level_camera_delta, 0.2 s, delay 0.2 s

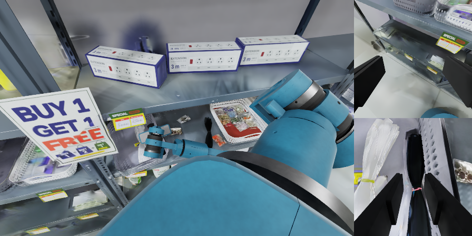R -121 707 553, -16 81 57, 93 -7 36, 25. L -563 655 37, -59 62 52, 67 0 75, 72. Base. Head -49 46. Camera 772, 0 72 69, 100 0 0

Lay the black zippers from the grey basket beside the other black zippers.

R500505499500499498501 L500500500500500500500 B500500500 E501500
